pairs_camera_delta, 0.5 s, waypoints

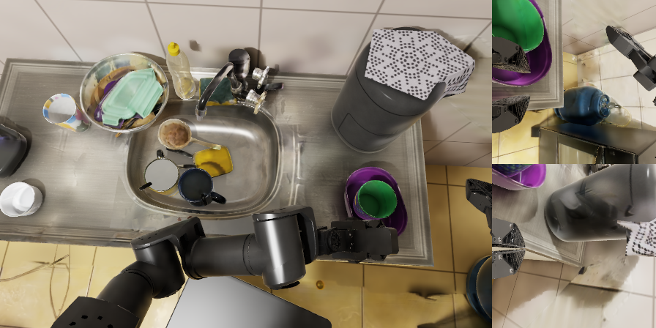R 523 45 840, -20 -60 77, 97 -24 7, 0. L 321 175 836, 78 13 61, 0 98 -20, 31. Camera 969, 0 -30 -96

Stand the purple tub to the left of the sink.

R: position x=+0 y=+0 z=+0 rotation rx=+0.3 ry=+0.0 rz=-0.4 | L: position x=+22 y=+14 z=+50 rotation rx=+0.5 ry=-0.8 rz=-1.2 grip=-6
